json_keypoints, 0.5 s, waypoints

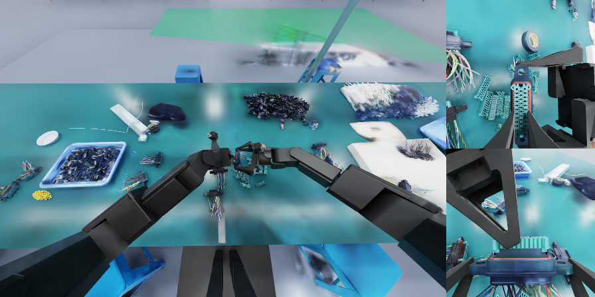R 457 -41 128, 12 95 -27, 99 -13 0, 93. L 449 -12 149, 37 -65 -67, -9 -74 66, 12. Base. Camera 219 25 628, 50 0 -87, 0 -100 0
{"right": {"points": [442.6, -155.7, 160.6, 401.4, -34.1, 127.6, 513.2, -48.4, 127.7]}, "left": {"points": [404.6, 65.7, 229.0, 447.7, -23.5, 159.5, 450.7, 0.1, 138.3]}, "base": [0.0, 0.0, 0.000]}

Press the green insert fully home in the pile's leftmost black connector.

{"right": {"points": [443.8, -152.9, 164.9, 424.2, -33.1, 134.2, 494.9, -42.6, 135.0]}, "left": {"points": [407.3, 67.9, 232.5, 450.0, -18.9, 160.7, 452.0, -4.3, 147.1]}}
